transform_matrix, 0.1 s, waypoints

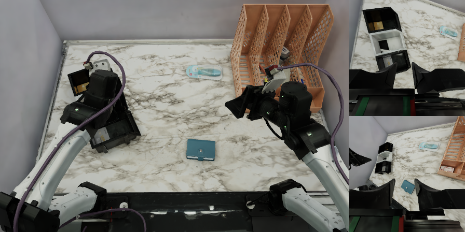R 262 -154 261, 77 53 -35, 37 -82 -43, 61. L 294 234 220, 77 6 -64, 19 -97 13, 46. Camera -170 43 955, 49 0 -87, -1 -100 0
right matrix: 0.522 0.372 0.767 0.262 -0.201 -0.821 0.535 -0.154 0.829 -0.434 -0.354 0.261; gripper: 0.061
left matrix: 0.615 0.186 0.767 0.294 0.222 -0.973 0.058 0.234 0.757 0.134 -0.640 0.220; gripper: 0.046

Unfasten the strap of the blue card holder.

right matrix: 0.601 0.227 0.766 0.266 -0.247 -0.859 0.448 -0.147 0.760 -0.459 -0.461 0.252; gripper: 0.060
left matrix: 0.567 0.178 0.804 0.282 0.212 -0.975 0.066 0.200 0.796 0.133 -0.591 0.214; gripper: 0.040
